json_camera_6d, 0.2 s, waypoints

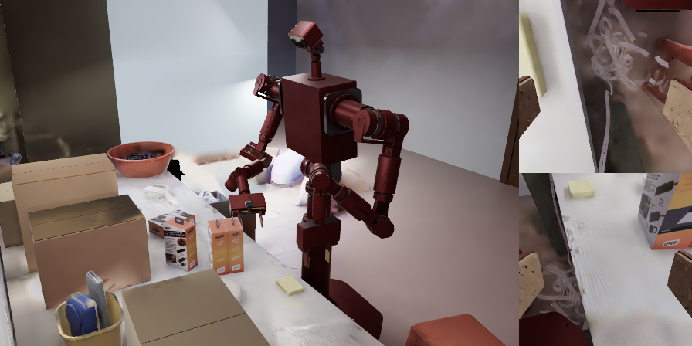R -31 198 1815, 18 70 -69, -98 7 -19, 74. L 192 291 1557, 0 94 34, 91 -15 39, 74. Base. Head 0 41. Camera 889, 0 -94 -34
{"right": {"position": [-0.031, 0.198, 1.815], "rotation": [0.087, -0.710, -0.699, -0.980, 0.066, -0.188], "gripper": 0.074}, "left": {"position": [0.192, 0.291, 1.557], "rotation": [-0.419, -0.308, 0.854, 0.908, -0.145, 0.393], "gripper": 0.074}, "base": [0.000, 0.000, 0.000], "head": [0.000, 0.721]}

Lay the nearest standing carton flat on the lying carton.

{"right": {"position": [-0.031, 0.198, 1.815], "rotation": [0.087, -0.710, -0.699, -0.980, 0.065, -0.189], "gripper": 0.074}, "left": {"position": [0.192, 0.291, 1.557], "rotation": [-0.420, -0.308, 0.854, 0.907, -0.145, 0.394], "gripper": 0.074}, "base": [0.010, -0.001, 0.001], "head": [0.000, 0.720]}
